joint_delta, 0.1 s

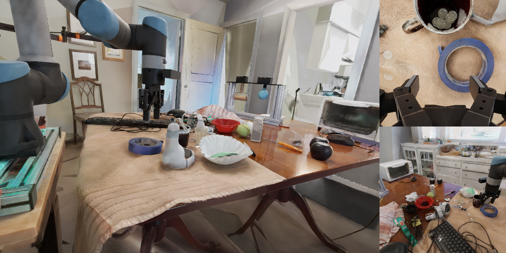R joints -208 -94 134 -130 -91 16, 386 -58 110, -1 -2 -100, -69 -73 3, 66. Camera 200 -677 237, 46 86 -23, 89 -46 8

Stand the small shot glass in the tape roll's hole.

R503508487503500503499
